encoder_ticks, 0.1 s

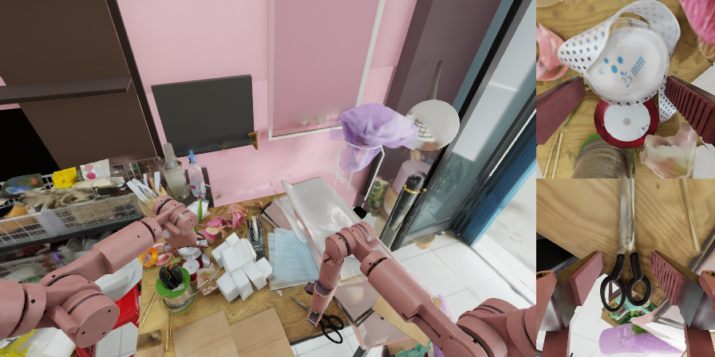R joints -66 104 82 -64 -1 87 -26, 394 -153 22, -1 -1 -100, 79 -61 0, 53. L joints -126 -109 98 -46 12 69 -44, 592 275 47, 25 4 -97, 17 -99 0, 81. Torso joints 275. Base. Camera 57 0 823, 78 0 -63, 0 -100 0
1303,3232,2982,1324,2031,3037,1754,53,616,811,3166,1527,2187,2834,1548,81,275,0,0,2048

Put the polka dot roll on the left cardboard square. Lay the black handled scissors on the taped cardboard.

1303,3232,2982,1329,2031,3033,1754,12,613,812,3166,1537,2185,2827,1547,64,275,0,0,2048
